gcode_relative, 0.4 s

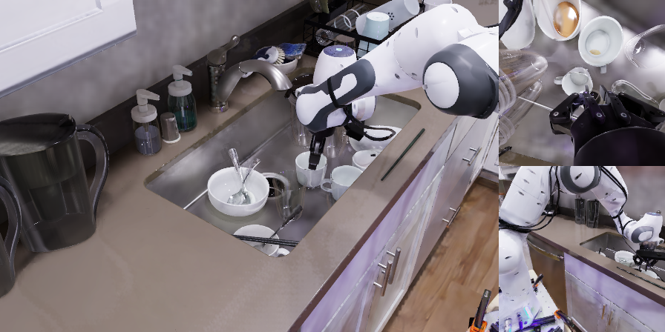R 660 -198 -87, 13 -2 -99, -55 83 -9, 32. Camera -15 687 768, 56 -54 -62, -69 -72 0

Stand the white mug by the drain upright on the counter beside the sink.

G91 G1 X4.6 Y-0.7 Z-19.2 A0.0 B0.0 C0.0 S31.9
